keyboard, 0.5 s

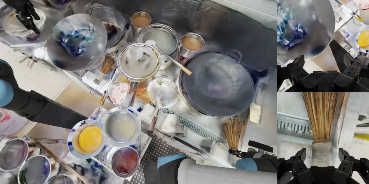R 571 821 -58, 5 99 12, 95 -1 -33, 71. L -454 430 496, 0 100 1, 31 1 -95, 85. Camera 929, 0 93 37, 100 0 0

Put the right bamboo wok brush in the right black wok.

R> f5 w1 k1
